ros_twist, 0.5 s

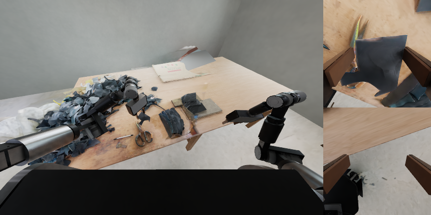R 479 -478 102, 24 1 -97, -2 -100 -2, 74. L 555 164 97, 0 0 -100, 82 -58 0, 63. Base. Camera 135 1 656, 66 0 -75, 0 -100 0

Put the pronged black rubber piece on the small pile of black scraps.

right_twist: {linear: {x: 0.000, y: 0.000, z: 0.000}, angular: {x: 0.00, y: 0.00, z: 0.00}}
right_gripper: {position: 0.074}
left_twist: {linear: {x: 0.000, y: 0.000, z: 0.000}, angular: {x: 0.00, y: 0.00, z: 0.00}}
left_gripper: {position: 0.023}
cmd_vel: {linear: {x: 0.044, y: -0.023}, angular: {z: -0.102}}
